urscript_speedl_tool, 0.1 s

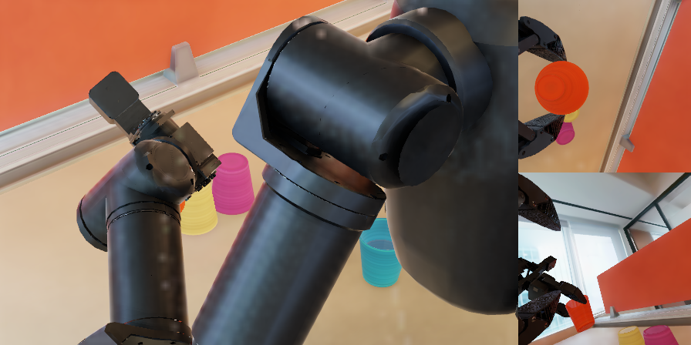R 62 635 1039, -95 -30 12, -32 91 -28, 92. L -152 716 1000, -25 66 71, 71 -38 60, 73. Camera 878, 0 57 82, 100 0 0

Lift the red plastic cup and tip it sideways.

speedl(in_tool([-0.001, 0.006, 0.016, 0.00, 0.00, 0.00]), a=5) # right
rq_move(1) # right
speedl(in_tool([0.004, 0.104, -0.060, -0.34, -0.04, -0.42]), a=5) # left
rq_move(168) # left
